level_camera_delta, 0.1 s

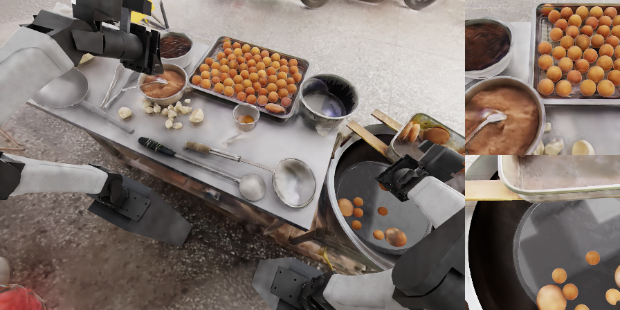R 471 624 213, 46 77 43, 64 4 -76, 36. L -219 422 481, 29 67 69, 92 1 -40, 42. Camera 946, 0 89 45, 100 0 0

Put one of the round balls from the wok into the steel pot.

R452438534505476496498 L500500500500500500499
